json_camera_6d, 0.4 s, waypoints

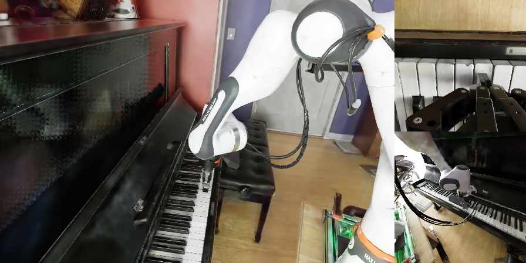R 31 217 940, -9 89 45, -14 43 -89, 0. Camera 611, 8 -90 -43
{"arm": {"position": [0.031, 0.217, 0.940], "rotation": [0.986, 0.144, -0.085, -0.140, 0.431, -0.891], "gripper": 0.000}}

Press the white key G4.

{"arm": {"position": [0.034, 0.236, 0.915], "rotation": [0.986, 0.133, -0.101, -0.148, 0.424, -0.893], "gripper": 0.000}}
